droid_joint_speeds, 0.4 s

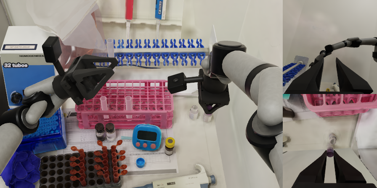R joints -79 9 -108 -32 40 11 -59, 555 -209 52, -1 0 -100, 99 -11 -1, 19. L joints -32 24 -32 -67 75 -3 -88, 529 29 244, -8 -85 52, -95 23 22, 35. Camera 13 -6 786, 63 -4 -78, -6 -100 0

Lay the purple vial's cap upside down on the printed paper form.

[-0.28, 0.15, -0.03, -0.27, 0.08, -0.10, -0.03, 0.90, 0.00, 0.00, 0.00, 0.00, 0.00, 0.00, 0.00, 0.60]
